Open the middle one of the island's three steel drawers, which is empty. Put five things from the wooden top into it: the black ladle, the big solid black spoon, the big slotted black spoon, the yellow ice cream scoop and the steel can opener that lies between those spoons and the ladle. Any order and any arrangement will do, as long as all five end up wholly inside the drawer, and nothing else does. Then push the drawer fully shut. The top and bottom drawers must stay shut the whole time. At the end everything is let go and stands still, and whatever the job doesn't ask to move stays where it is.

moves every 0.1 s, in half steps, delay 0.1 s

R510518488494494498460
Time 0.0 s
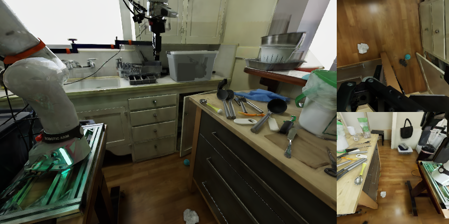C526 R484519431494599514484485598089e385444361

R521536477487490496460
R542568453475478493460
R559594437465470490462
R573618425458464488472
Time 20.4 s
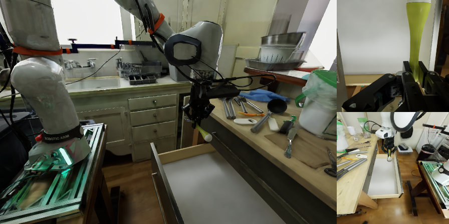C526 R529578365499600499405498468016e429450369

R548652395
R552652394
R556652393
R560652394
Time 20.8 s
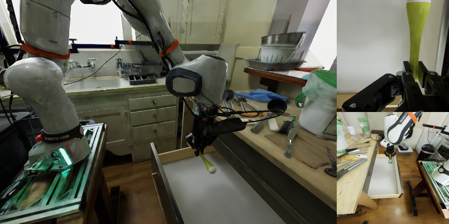C526 R531599349499600498405498468016e444458371

R560654394
R559660398
R556664401505498497490
R553670407505498497490
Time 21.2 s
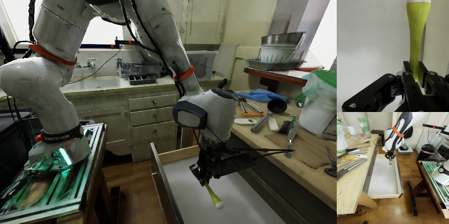C526 R535620333498600498405497468016e460473366

R551674412505498495490
R546682422505498495490
R542686429506498493490
R538690436504498493490
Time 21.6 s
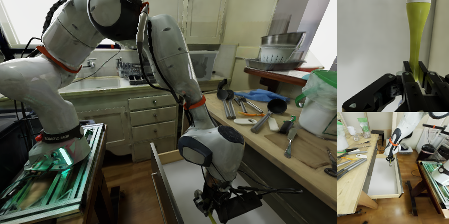C526 R538643320497600498406496467016e472492357

R535690439504500493490
R532674451504500493490
R531658461504500493490
R530628475504498493490
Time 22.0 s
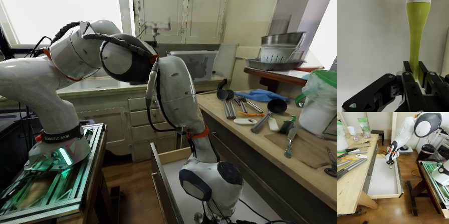C526 R539668312497600498405496468016e477513349

R527604485504498493490
R525568490504498495490
R522542494504498495490
R518522495504498495490e494528476
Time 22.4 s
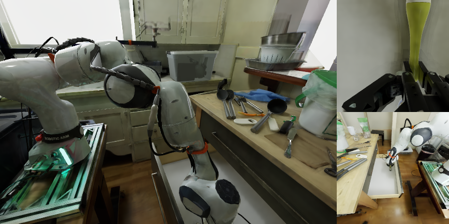C526 R541682310498600499405497467016e478527346

R514512495
R508510494503500497521
R506510493503502497521
R504510495503502497521
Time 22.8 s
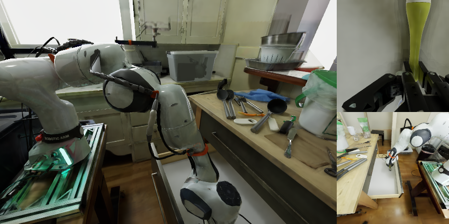C526 R542682310499600499406499466021e478529345

R502510499501500498511
R500508500
R499506502
R501502504
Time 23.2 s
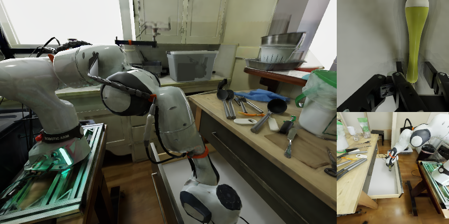C526 R543684309500600500406500467037e477530343

hold
hold
hold
hold
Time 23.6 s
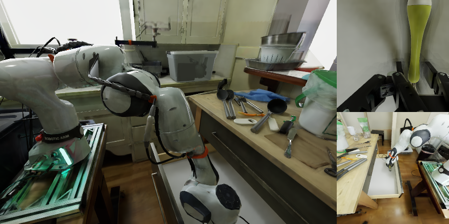C526 R543684310500600500406500467037e477530344

hold
hold
R496498499
R497498497
R497498497
R497498497
R496498499
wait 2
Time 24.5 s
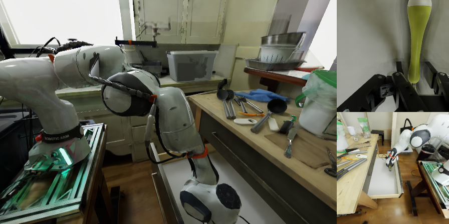C526 R543684309500600499406500466037e477530344

hold
R498474501
R499450502
R500406515
R498366531
R493334548
R485314562
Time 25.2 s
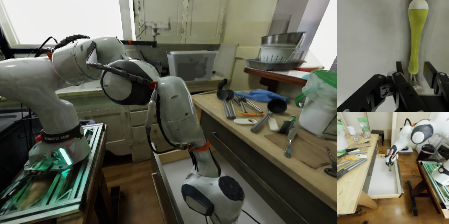C526 R545674310501600498406500466037e477521346

R474306574503504503500
R461308581505504504500e447310543
R450314590507506506494e432316544
R443318594507506506494
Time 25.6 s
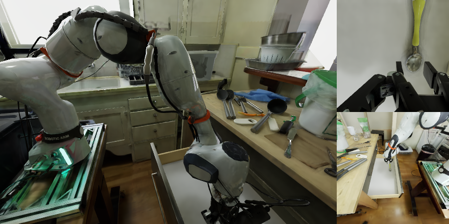C526 R547648319503600498406502466036e474498353

R439324601505506505500
R437330607505508504500
R435336615503508503500
R435340617503508503500
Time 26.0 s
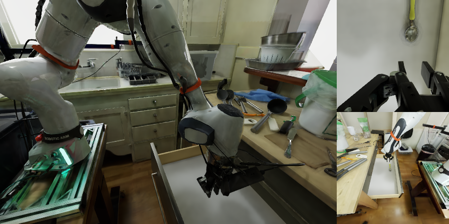C526 R542624333502600499405502469031e463477360

R435342615504508501500
R436342613504508501500
R436342611504508501500
R439342610504508501500
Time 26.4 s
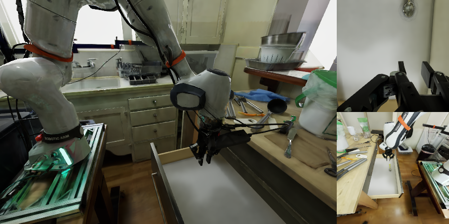C526 R536603351503600500404502472031e448461367

R441342608504508499500
R444342607504508499500
R455346610504510499500
R467350613505512497500
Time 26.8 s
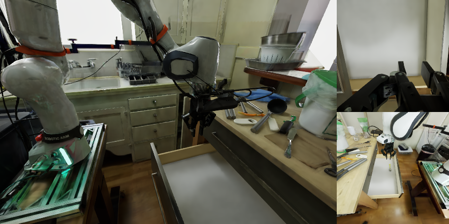C526 R530582368503600501403503475031e431450368

R501370625504518495500
R530388631504522495500
R574424630504526495500
R609454623504528495500
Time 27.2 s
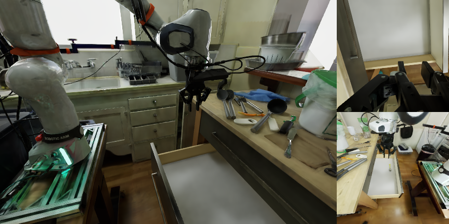C526 R529563388507600504402507484031e420447367

R638484617504530495500
R657508614505532497500
R667522617507532498500
R670526620509532498500
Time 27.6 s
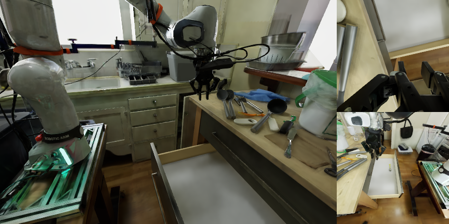C526 R545559404513599504401513498031e429451374

R667524618509532498500
R661520617509530496500
R636514600507524498500
R615510586507520498500e593598540
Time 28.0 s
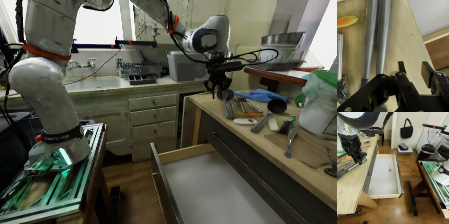C526 R566562420517598505402516514031e445462383

R579506559506512502500e566572522
R551502535506508502500
R531498515503504503500
R519494505
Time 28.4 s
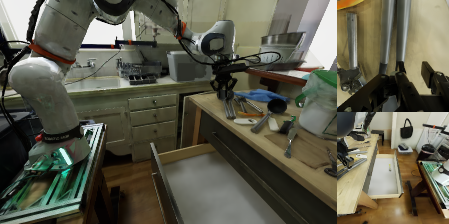C526 R576564428519598506404518520031e453470388

R513494506
R511494507
R511498505
R507500504
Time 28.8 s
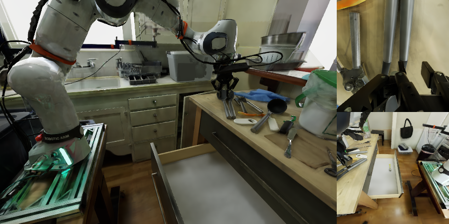C526 R578563428518598506404517521031e454472388

R505502504
hold
hold
hold
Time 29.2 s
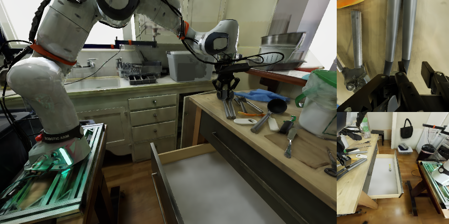C526 R579564429518598506404516521031e456473388

hold
R496498499
R496498499
R496498499
R496498499
R496498499
R498512499
R500524500
R502536501
R506544502
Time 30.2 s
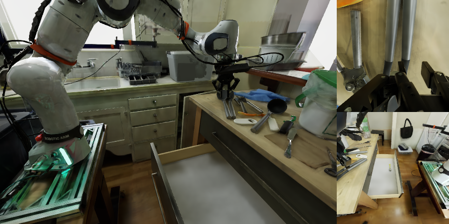C526 R578564429517598506404516521031e456473388

R509548505
R515548506
R517546507
R518546509
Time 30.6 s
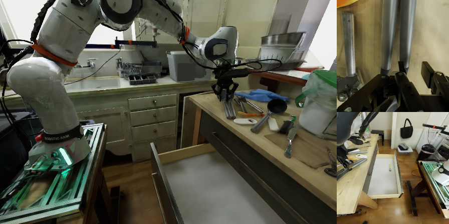C526 R578571428516599505403514521031e457476389

R518544509
R520542510
R516536509
R516526509
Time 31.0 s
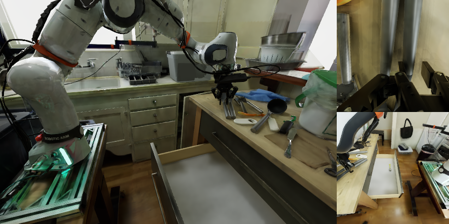C526 R579576428516599505403515521031e459478389

R516514509
R514506508
R514502508503498497470
R514502508503498497470
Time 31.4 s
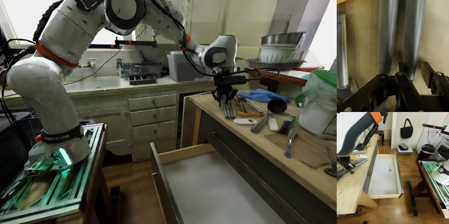C526 R579578429516599505403515521029e460479390

R512504508503498497474
R509504505502498499483
R505486504501498498483
R502468501501498498483
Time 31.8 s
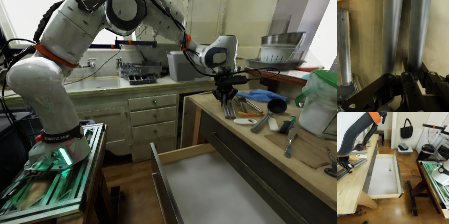C526 R581577429517598506404516522018e460479390

R494438498
R485412494
R472406490
R459408484
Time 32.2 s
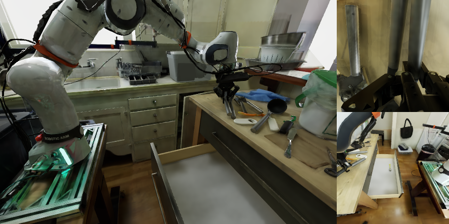C526 R582572430520598507404518522018e459478389

R459434483496498505490
R461460483496498505490
R465480482495498505490
R469490483495498505490
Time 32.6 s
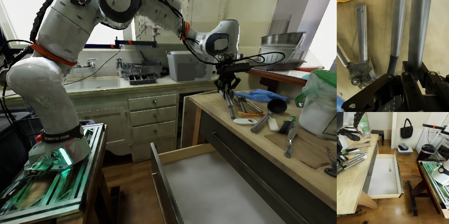C526 R581563430520598508404518522018e457474388

R471492486495498505490
R471490486495498505490
R475488487495498503490
R482488489
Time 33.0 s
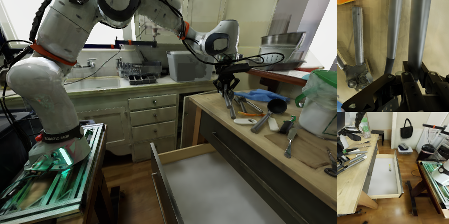C526 R579563430518598508404516521018e456473388

R490490491
R496496493
R501502496
R504504499
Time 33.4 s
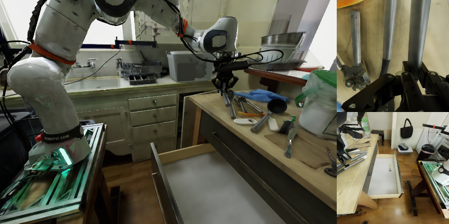C526 R577561428518598507403516521018e454471387

R506504502
R506502502
R506502502
R506502502
R506502502
R506502502
R506502502
R489500487500498500490
R471498469500494500490
R436494439502488501490
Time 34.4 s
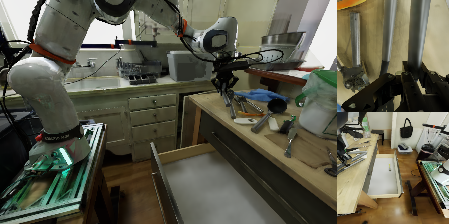C526 R576562427517598506403516520018e453470387

R402488411502482501490
R371480388504476501490
R348474375504474501490
R334472371504472501490
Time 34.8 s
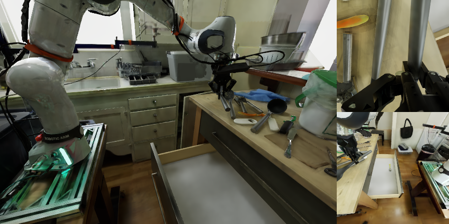C526 R568562415516599506402515512018e446463382

R328476372506472502490
R337496370506474502490
R349518369506474500490
R386558373507480498490
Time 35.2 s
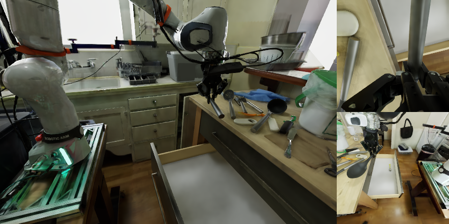C526 R548561395513599507401513499018e432451372

R419590380509484498490
R461620394507490498490
R493638405507494498490
R518648412505498497490
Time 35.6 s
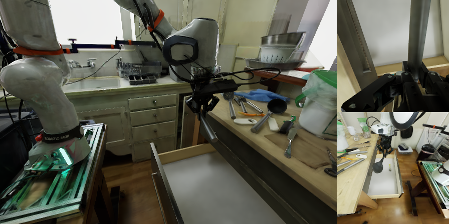C526 R536574375511599509401512491018e428449367

R534656416
R542660414
R550660416
R554660415
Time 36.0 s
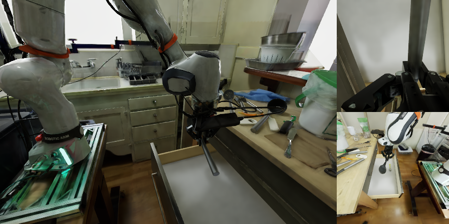C526 R537596361511599510401512491018e442457366

R558660416
R562664419505500495490
R564666424505500495490e609634428
R570670434505500495490
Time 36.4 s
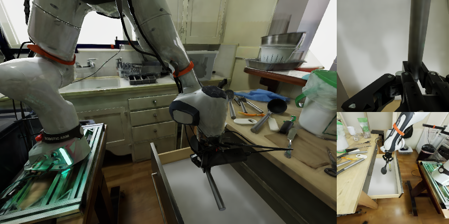C526 R541620348510599509401511490018e459471362

R574674442505502495490
R582678452505502495490
R585680461504502495490
R591682471504500493490
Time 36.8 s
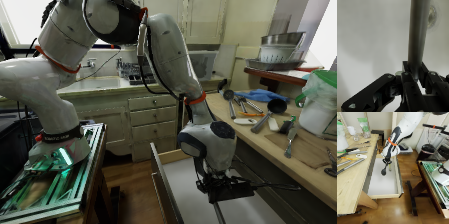C526 R548644338510599510401511490018e471492354

R592684475504500493490
R584666482504500493490
R575650485504500495490
R560620494505502497490
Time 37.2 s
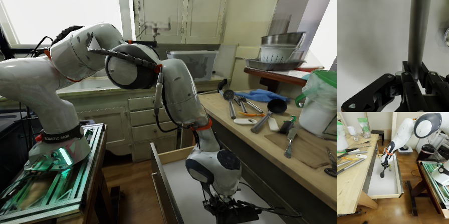C526 R557668335511599509401512489018e478516351

R549596497505504497490e493632481
R536560497505504497490e490590483
R526534497505506497490
R519516499506506500490
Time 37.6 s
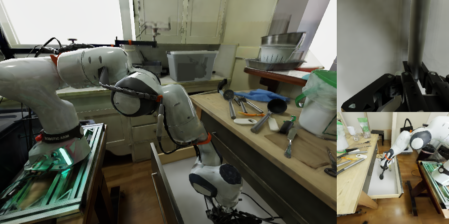C526 R562682334512599509402513488018e478533350

R515504500506506500490
R510500501506506500519
R506502502506506502519
R502504501506504502519
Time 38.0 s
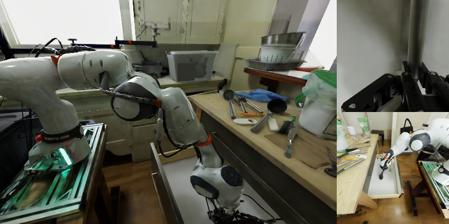C526 R564682334513599509402514489022e478536350

R500504500504502501510
R498506501
R497504503
R497504503
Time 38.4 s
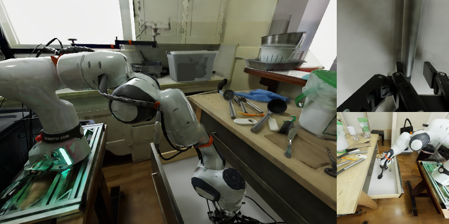C526 R564682334513599511401514491037e477536349

R499500504
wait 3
R494474498
R491450495
R473406501
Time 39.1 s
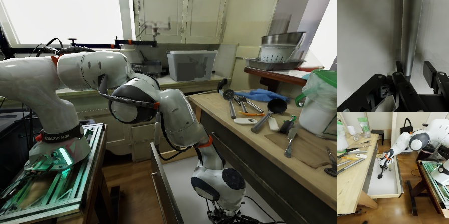C526 R564682334513599512401514491037e478535349

R455366506
R433332517
R414310526
R400298539
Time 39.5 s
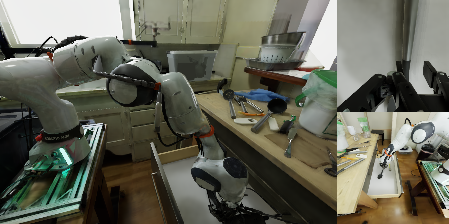C526 R563668334514598511401515491037e478521349

R392296547
R390300559501502502500
R393304566e405294536
R400310578e394310546
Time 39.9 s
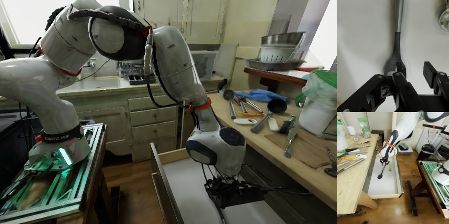C526 R556642340513598512401514490037e472493351

R406316586500506500500
R410320592500506500500
R413324596499508502500
R416328593499508502500
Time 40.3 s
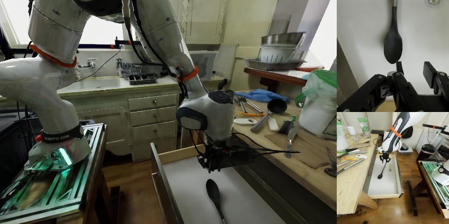C526 R549617354515598512402516492037e459472358

R419328590499508502500
R422330588499508502500
R422332586500508500500
R430334589500510500500
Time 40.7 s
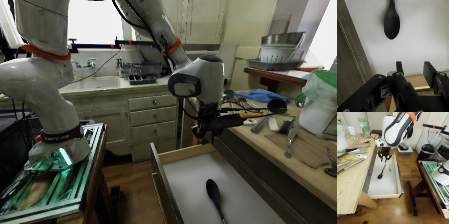C526 R543593369515598512401516494037e442457365

R436338590502510501500
R464354600502512499500
R493368608503516497500
R539406614503518497500
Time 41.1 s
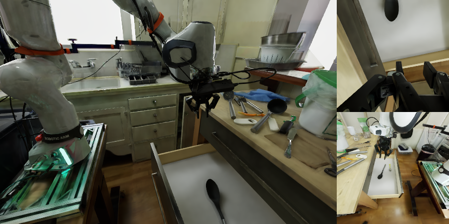C526 R538569385516598511401517499037e427449367

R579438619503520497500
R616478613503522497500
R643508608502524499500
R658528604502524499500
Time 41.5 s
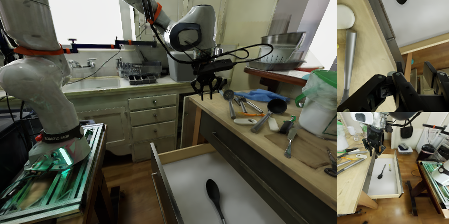C526 R548557403521597511402520508037e428450370

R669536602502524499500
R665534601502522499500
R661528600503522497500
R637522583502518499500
